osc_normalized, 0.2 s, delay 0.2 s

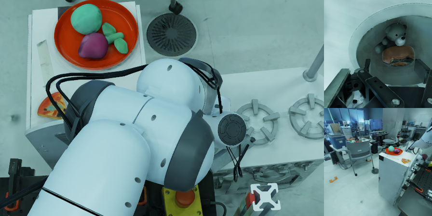R 538 -281 -372, 36 15 -92, -56 83 -8, 74. Camera 64 -173 822, 42 -1 -91, -2 -100 0

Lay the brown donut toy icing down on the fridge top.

[0.000, 0.000, 0.000, 0.000, 0.000, 0.000, -0.69]
